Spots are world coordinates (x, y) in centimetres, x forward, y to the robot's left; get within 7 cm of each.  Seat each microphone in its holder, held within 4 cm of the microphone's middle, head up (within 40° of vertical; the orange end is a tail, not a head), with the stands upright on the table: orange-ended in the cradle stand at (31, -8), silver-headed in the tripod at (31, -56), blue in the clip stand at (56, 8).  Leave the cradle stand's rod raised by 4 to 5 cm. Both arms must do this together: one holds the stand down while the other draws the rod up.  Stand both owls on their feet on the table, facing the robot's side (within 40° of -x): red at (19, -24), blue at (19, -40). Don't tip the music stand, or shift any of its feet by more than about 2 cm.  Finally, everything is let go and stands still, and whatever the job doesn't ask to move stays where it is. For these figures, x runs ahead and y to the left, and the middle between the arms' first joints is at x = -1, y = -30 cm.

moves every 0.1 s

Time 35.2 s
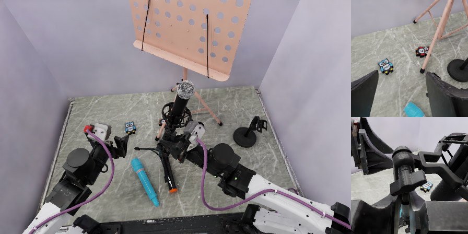C556 R490644328416487552553498585010 L448659343529512595596502471067

R533535504497507492491 L531505508503506497500
R533532505498508492491 L530505509503505496500
R532532505498508492491 L532504508504505496500
R539539505498509491491 L538506508504507495500
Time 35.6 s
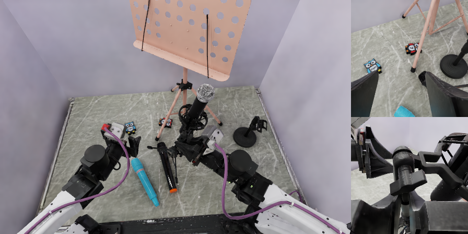C556 R502645328420486558559498581010 L458666347536516592593503464067

R531539506498507490491 L532502505504506495500
R531536508498507490491 L531502506504505495495
R530536509498507489491 L534504506504506495495
R536539509497508489491 L541503506505507494500
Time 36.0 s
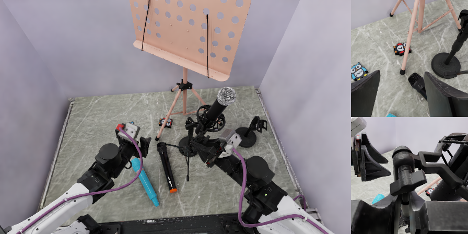C556 R514646329426484565567496574010 L468673349542517589590503457062

R527541509496506489491 L533502505504506495500
R526538510496506489491 L533503505504506495500
R526535513496506489491 L535501505504506494500
R533539518494508488491 L542505505504508494500
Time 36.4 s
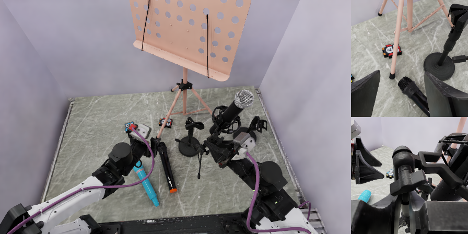C556 R526648330432484572574492567010 L477680352546518587588503453062

R525538516494507489491 L535502503503507495500
R522536521493505490491 L536498504504507494500
R519534526492503490491 L539492505506507492500
R524533534491504490491 L548495506506509492500
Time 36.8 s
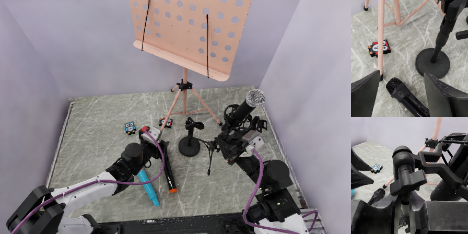C556 R536651335439488578579489560010 L485689353551521584585503448062

R520531531492504492491 L541492505505508492500
R514525532493500494491 L540488505506508491500
R511516534496497495491 L540485506507507490500
R515510542498497496491 L546488506507508490500
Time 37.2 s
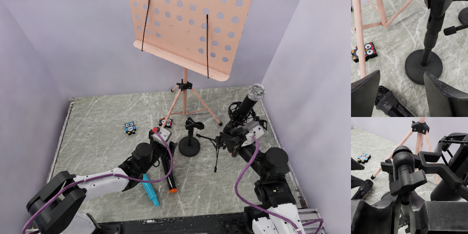C556 R541657344443498582582491557010 L494694355556521580582503442062

R514506536499499496491 L538489503506507492500
R507504537502496497491 L534487502505507492495
R500504537504493497491 L531483503506506492495
R499501542505492498491 L533482504506506491500
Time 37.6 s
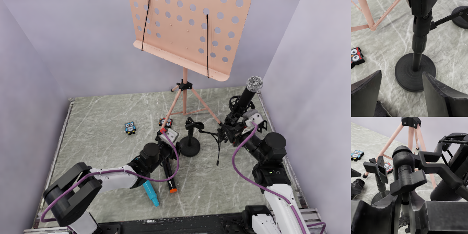C556 R544660355441501581581493559010 L501698357560519578579502439058

R498508546505493498491 L527484501505505493500
R495516544504493498491 L520483499504504494500
R493518533504494499491 L515478499505503494500
R492514526506494499491 L513476500505502493500
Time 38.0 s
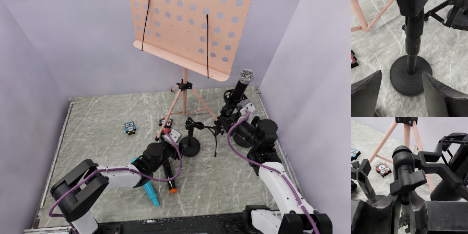C556 R543667367438503578578495562010 L504700357562519577578502437058

R493512517506495499491 L513477500505502494500
R495514512506496499491 L512479499504502494500
R496526506501497499491 L511482499504502495500
R497537502496498499491 L507488499502501496500
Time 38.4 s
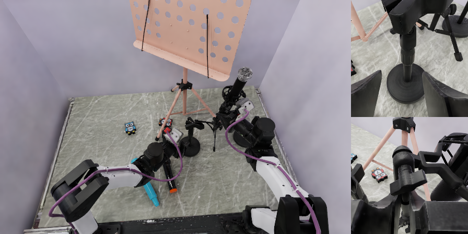C556 R542667371436498577577491563010 L507695357563513576577501436058

R497547499492498499491 L503494500
R497545498491498499491 L501498500
R497542497491498499491
R497538497492499499491
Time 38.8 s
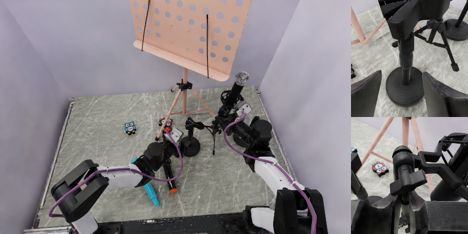C556 R542674371436502577577494564010 L507694357564512576577501436058

R497536496493499499491
R498537496493499499491
R498537496493499499491
R498536497493499499491
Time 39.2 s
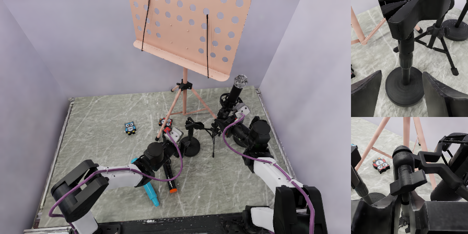C556 R542678371436504577577496564010 L507694357564512576577500436058

R499534497493499499491
R498533496493499499491
R498531496493499499491
R499529496494499499491
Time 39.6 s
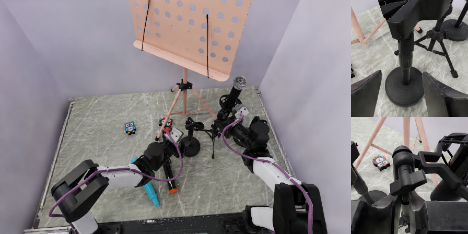C556 R542680371436505577577497564010 L507694357564512576577500436058

R499527496494499499491
R498527496495499499491
R498526496495499499491
R499526496495499499491
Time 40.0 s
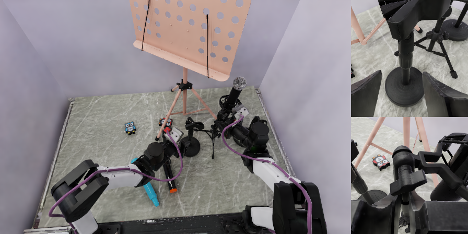C556 R542682371436506577577497564010 L507694357564512576577500436058

R498524496495499499491
R499515497497499499491
R499504499
R499503499
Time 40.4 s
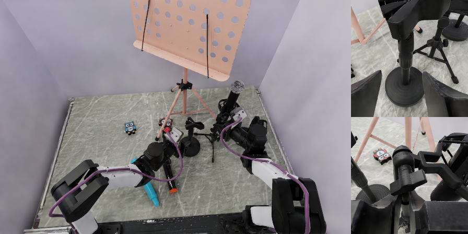C556 R541686370435508576576499565010 L507694357564512576577500436058

R500503499
R500503499
R500503499
R500503499
R500503499
R500503499
R500503499
R500503500
R500503499
R500503500
R500503500
R501503500
R501502500
R501502500
R501503500
R500502500
R501503500 L499498501500504500500
R500502500 L498496502500508500500
R500502500 L496493503501515500500
R501502500 L494489504501520499500
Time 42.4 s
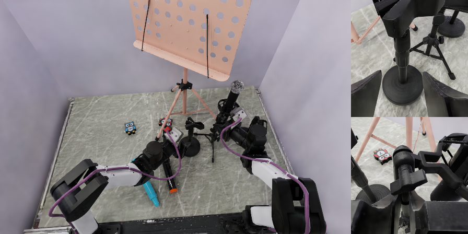C556 R541686370435508576576498565010 L507695357569514571572499430058

R501502500 L492485505502524499505
R500502500 L495482502502527499505
R500502500 L498480498503530499506
R500502500 L498481495503531498500
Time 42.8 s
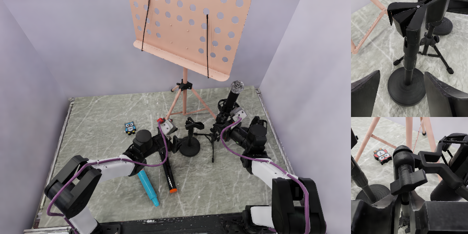C556 R541686370435508576576498565010 L504691361582512556556497417063

R501502500 L496483494503532498500
R501502500 L495486494502532499500
R500502499 L496490495501532499505
R500502499 L496496496500532500505
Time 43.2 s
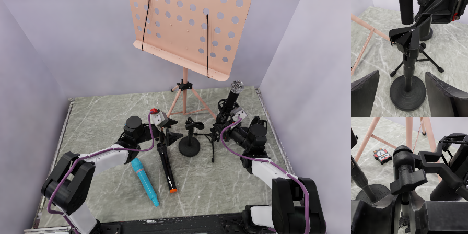C556 R541686370435508576576498565010 L502682362594506533533500406066

R500502500 L496503496499532500505
R500502500 L495505497498532500500
L496502499498531499500
R500502500 L496500500498531499500
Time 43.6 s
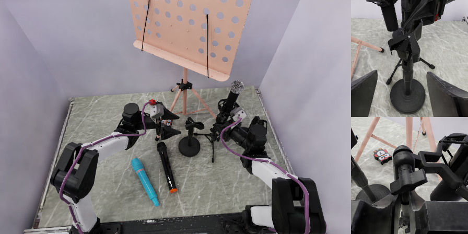C556 R541686370435508576576498565010 L502679365600503507507501400069

R500502499 L498499500498529499505
L499500501497528500505
L499503500496524501505
L499506499496520501500
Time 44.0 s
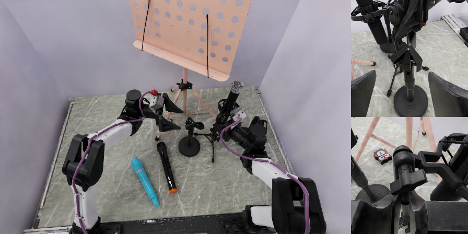C556 R541686370435508576576498565010 L504674367599501483483505402074

L495511497495514502500
L494514497494509502500
L493514498494505503500
L493513500495502502500
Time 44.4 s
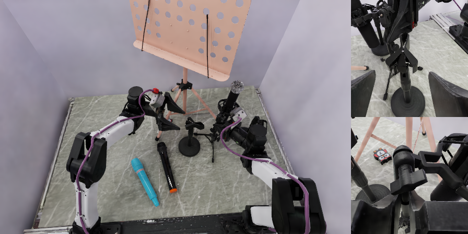C556 R541686370435508576576498565010 L505674366597501474474504403075

L494513502495501502500
L494513503495501502500
L494512503496500502500
L496510502496500502500
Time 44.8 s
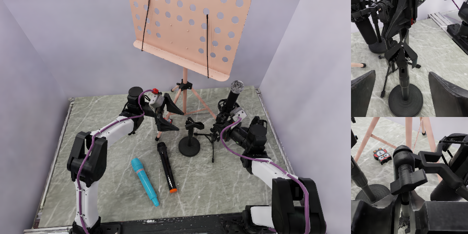C556 R541686370435508576576498565010 L503676366596501474474501404075

L498504501
hold
hold
hold
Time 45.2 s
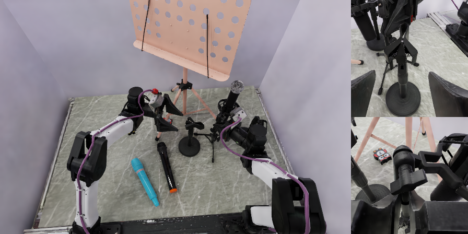C556 R541686370435508576576498565010 L503678366596501474474498404075

L501498500
hold
hold
hold
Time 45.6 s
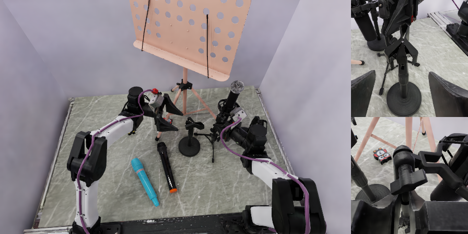C556 R541686370435508576576498565010 L503677367596501474474499404075

hold
L497507499500497500500
L494515498500494501500
L494526496500489502490
L495529495501486503490
L497518498504486502492
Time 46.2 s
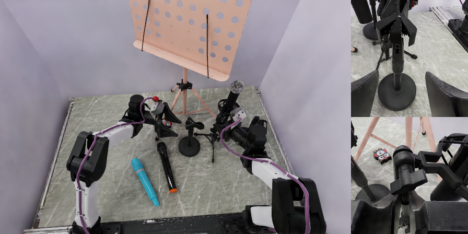C556 R541686370435508576576498565010 L502689364598504480480491402066

L502504500508486502494
L505497501510488501495
L506497499509489501500
L507499498507491501500
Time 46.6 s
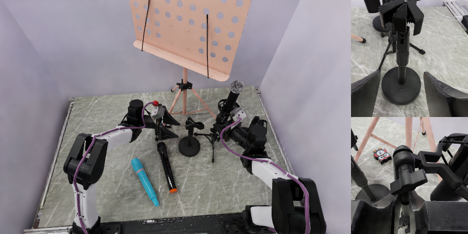C556 R541686370435508576576498565010 L501692365599508490491494401061

L506498497506493501500
L506497498506493501500
L504496498506493501500
L504496496506493501500
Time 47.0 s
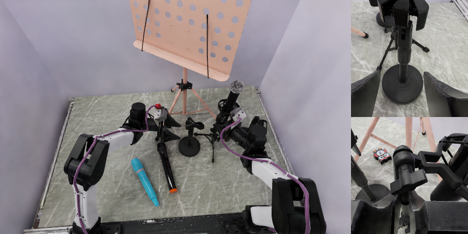C556 R541686370435508576576498565010 L503696365599511496496495400061

L505496495506494500500
L504493496506495500500
L503489498506497499500
L502487499506498498500
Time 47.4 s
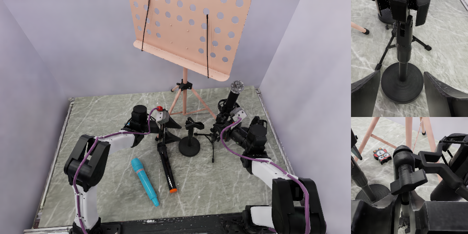C556 R541686370435508576576498565010 L504698364599513499499495400061

L501486498505498498500
L501486498505498498500
L501486498505498498500
L501487497505499498500
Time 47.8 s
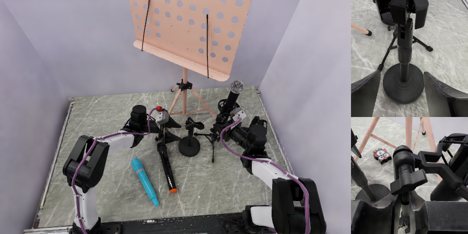C556 R541686370435508576576498565010 L504696364599512500501498400061

L501491498503500499500
L501497498
L500503499
L500504500
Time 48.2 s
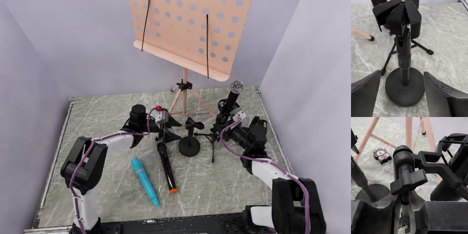C556 R541686370435508576576498565010 L504693364599511501501501400061

L500504500
L500504499
L500504499
L500504499
L500504500
L500504500
L500503500
L500503500
L500502500
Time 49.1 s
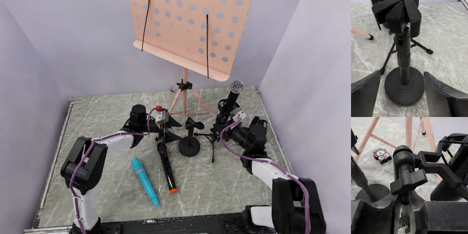C556 R541686370435508576576498565010 L504694364599511501501500400061

hold
hold
L509502500
L517503500
L524503501
